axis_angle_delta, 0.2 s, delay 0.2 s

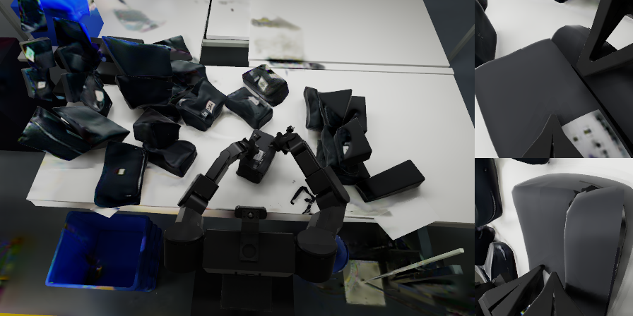R 581 -95 117, 29 63 -72, -30 -65 -70, 0. L 574 -32 94, 50 -59 -63, -78 -63 -3, 0. Camera -149 20 1331, 47 3 -88, 6 -100 -1

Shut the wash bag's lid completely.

right position: -0.4 -1.9 -1.3; rotation: -0.61 0.55 -0.56 1.3
left position: -0.9 0.9 -2.7; rotation: 0.55 0.82 0.14 3.4
